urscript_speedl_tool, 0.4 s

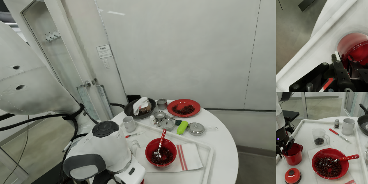R -145 529 241, 0 100 -2, -8 2 100, 8. Camera 594, -10 39 91, 97 24 0

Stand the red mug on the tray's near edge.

speedl(in_tool([0.001, 0.000, -0.003, 0.00, 0.00, 0.00]), a=5)
rq_move(132)
